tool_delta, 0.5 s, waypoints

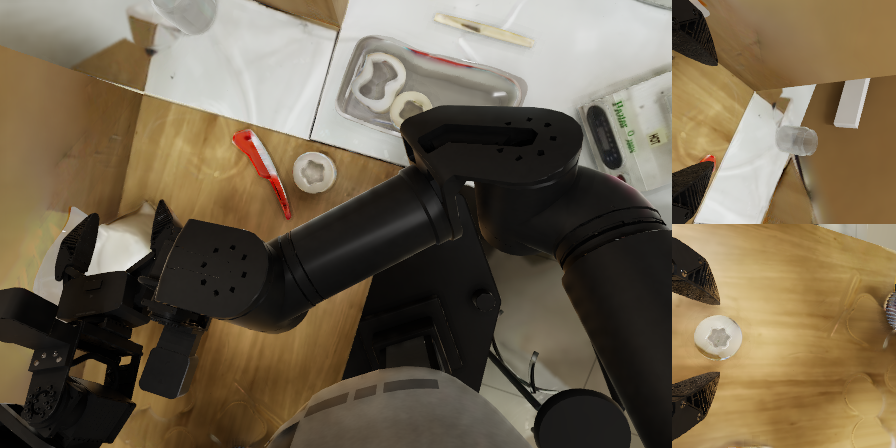R -233 627 -201, -11 91 -41, -97 -1 25, 68. L -333 502 -34, -16 60 78, 98 1 19, 92. Camera 700, -12 99 -11, 99 12 0

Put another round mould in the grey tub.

R488499535500500500499
